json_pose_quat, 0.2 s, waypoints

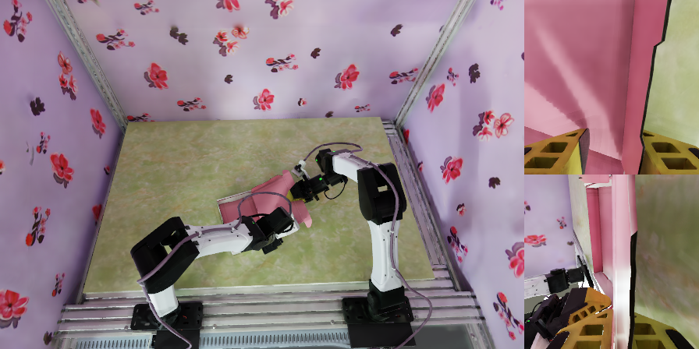R 346 -70 75, -27 87 -40, 12 -38 -92, 1. L 239 -9 45, 42 -25 -87, -86 -41 -30, 31. Camera -150 43 986, 55 -2 -84, -3 -100 1
{"right": {"position": [0.346, -0.070, 0.075], "rotation": [0.541, -0.827, -0.128, 0.082], "gripper": 0.001}, "left": {"position": [0.239, -0.009, 0.045], "rotation": [0.017, -0.801, 0.542, -0.253], "gripper": 0.031}}

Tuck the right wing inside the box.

{"right": {"position": [0.347, -0.070, 0.074], "rotation": [0.541, -0.827, -0.128, 0.081], "gripper": 0.000}, "left": {"position": [0.239, -0.016, 0.061], "rotation": [-0.066, -0.789, 0.574, -0.208], "gripper": 0.029}}
